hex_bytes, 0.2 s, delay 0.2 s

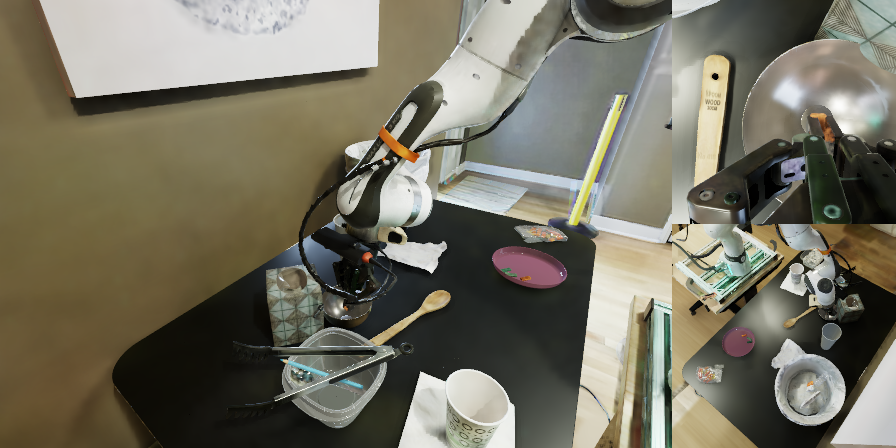R 14 515 578, -21 96 -21, -69 0 73, 8. Camera 567, -1 47 88, 100 3 0

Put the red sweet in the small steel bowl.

7FA7FE843800800800EAA
